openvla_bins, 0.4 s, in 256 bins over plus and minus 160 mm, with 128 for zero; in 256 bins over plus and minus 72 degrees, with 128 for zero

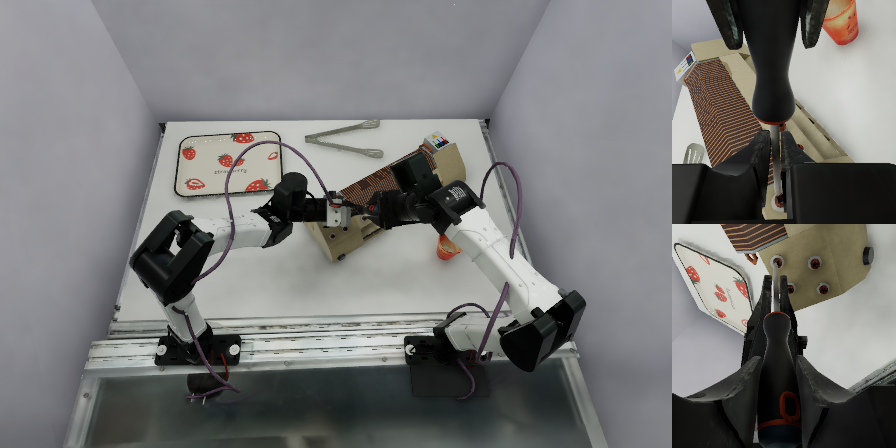R 84 -32 847, -27 0 96, 10 99 3, 26. L 56 -34 929, 98 -1 22, 1 100 1, 5. Camera 958, 3 -50 -86

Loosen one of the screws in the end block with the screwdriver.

128 128 128 128 128 128 0 128 128 128 128 128 127 10
